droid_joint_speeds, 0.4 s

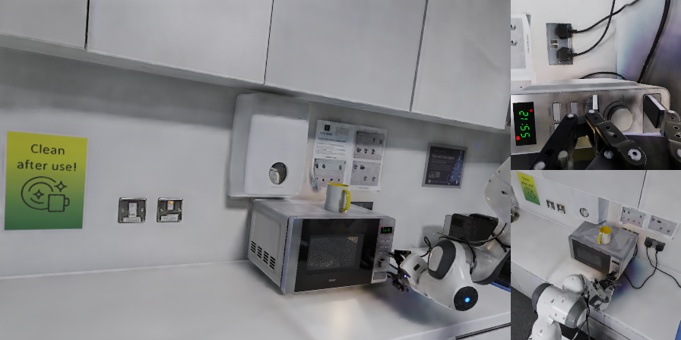R joints -17 10 15 -143 -159 123 78, 629 -79 90, 94 -32 -12, -11 4 -99, 60. Camera -123 937 480, 87 -49 -9, -48 -87 11

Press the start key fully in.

[0.00, -0.28, 0.02, -0.28, 0.04, 0.02, 0.08, 0.00]
